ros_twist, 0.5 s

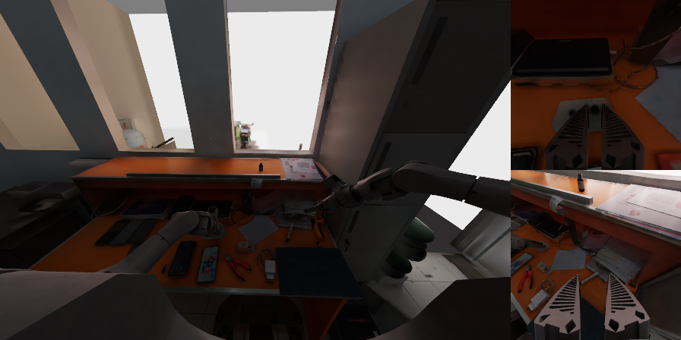R 319 -247 242, 52 37 -77, 57 -82 0, 65. L 361 241 24, 58 0 -82, 0 -100 0, 30. Base. Camera -233 24 735, 89 1 -46, 1 -100 0

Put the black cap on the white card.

right_twist: {linear: {x: 0.000, y: 0.000, z: 0.000}, angular: {x: 0.00, y: 0.00, z: 0.00}}
right_gripper: {position: 0.066}
left_twist: {linear: {x: -0.012, y: 0.005, z: 0.108}, angular: {x: -0.01, y: 0.01, z: 0.01}}
left_gripper: {position: 0.061}
cmd_vel: {linear: {x: 0.000, y: 0.000}, angular: {z: 0.000}}
